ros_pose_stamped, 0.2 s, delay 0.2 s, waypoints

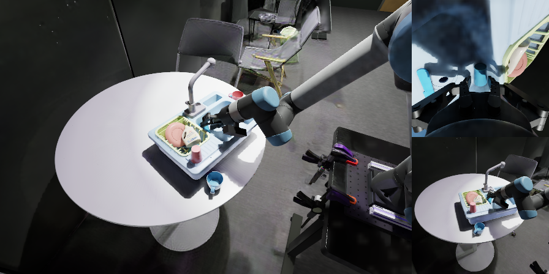R 693 59 77, 69 -1 -72, 57 62 54, 43. Camera 436 586 658, 30 -60 -74, -89 -45 0
pose: {position: {x: 0.6931, y: 0.0586, z: 0.0770}, orientation: {x: 0.406, y: 0.834, z: 0.159, w: 0.338}}
gripper: {position: 0.0429}

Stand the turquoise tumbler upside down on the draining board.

pose: {position: {x: 0.6992, y: 0.0585, z: 0.0734}, orientation: {x: 0.407, y: 0.835, z: 0.154, w: 0.337}}
gripper: {position: 0.0432}
